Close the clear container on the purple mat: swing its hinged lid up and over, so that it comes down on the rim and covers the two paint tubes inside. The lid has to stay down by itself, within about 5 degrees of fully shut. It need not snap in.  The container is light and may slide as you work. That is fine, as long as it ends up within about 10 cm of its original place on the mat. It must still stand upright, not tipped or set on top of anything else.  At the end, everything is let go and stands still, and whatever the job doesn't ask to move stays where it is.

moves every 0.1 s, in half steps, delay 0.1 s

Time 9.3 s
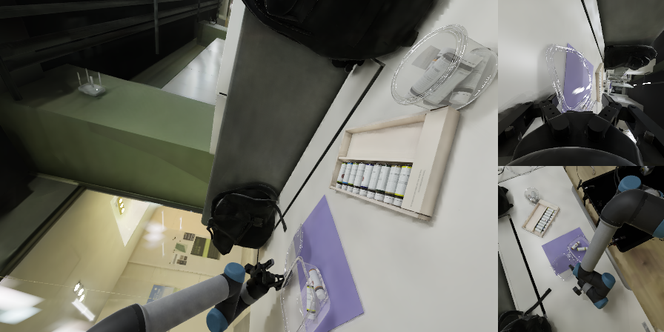C508 R352576366591540504541409494085

R503460490562528503500
R501458486564528503500
R499458482566530503500
R498458478566530503500
R496460476566530503500
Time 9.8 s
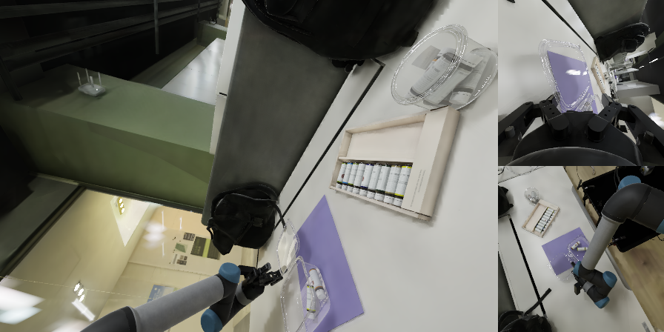C508 R352571364591540504538417460085

R494462471566528503500
R494466469566528503500
R493468465566528503500
R493466465566528503500
R494462467564528505500
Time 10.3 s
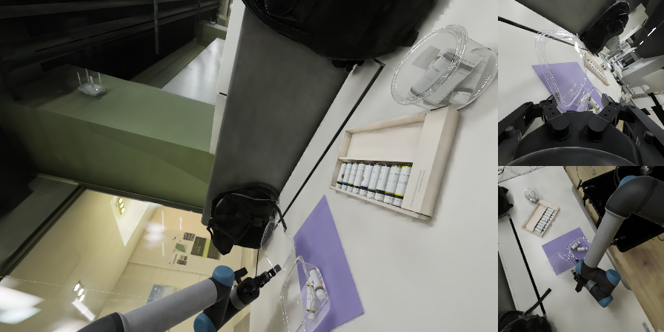C508 R351567360592540504531436429085

R494458469564530505460
R494456469564530505460
R492456469566530503460
R492456467566530503460
R493460465566528503475
